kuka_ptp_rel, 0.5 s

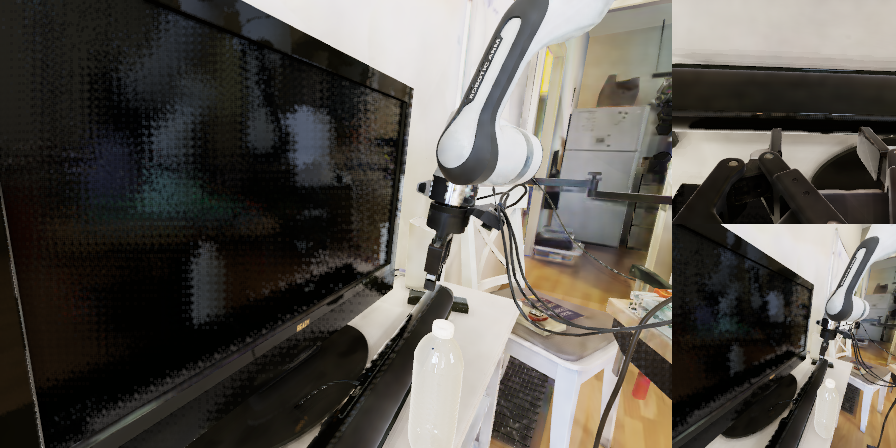R joints -16 27 -7 -138 27 171 -34, 223 447 149, 1 10 -99, -97 24 1, 59. Camera -453 505 410, 95 22 -22, 23 -97 4

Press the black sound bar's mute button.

PTP_REL {A1 9.56, A2 1.46, A3 -3.23, A4 2.66, A5 -2.31, A6 -3.97, A7 10.37}
GRIP(45.1)
